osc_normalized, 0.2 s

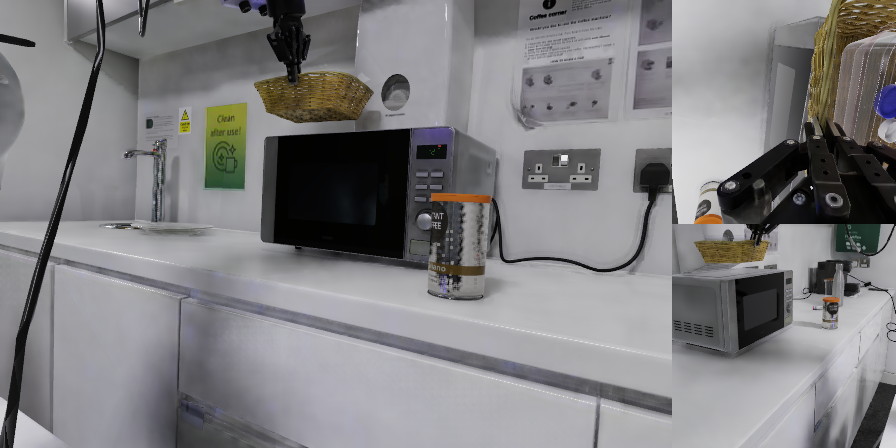R 605 126 364, 30 3 -95, 95 11 30, 8. Camera -75 -448 116, 83 56 -5, 56 -83 5

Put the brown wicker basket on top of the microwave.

[0.070, -0.141, -0.046, -0.002, 0.006, -0.071, 1.00]
